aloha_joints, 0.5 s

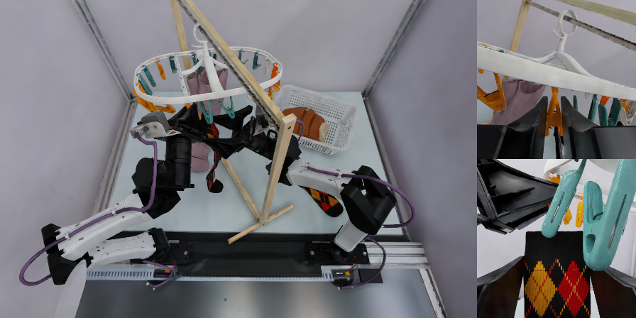R joints 47 95 59 72 -27 22, 248 103 402, 15 84 53, 99 -14 -5, 74. L joints -59 53 53 37 -53 6, 254 152 477, 93 1 37, -14 -91 38, 16. Camera -185 19 967, 51 2 -86, 1 -100 -2
[-1.023, 0.934, 0.931, 0.637, -0.924, 0.108, 0.18, 0.827, 1.651, 1.024, 1.256, -0.465, 0.392, 0.86]

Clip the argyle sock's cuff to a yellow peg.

[-1.023, 0.934, 0.932, 0.638, -0.924, 0.108, 0.00, 0.832, 1.659, 1.053, 1.225, -0.461, 0.393, 0.39]
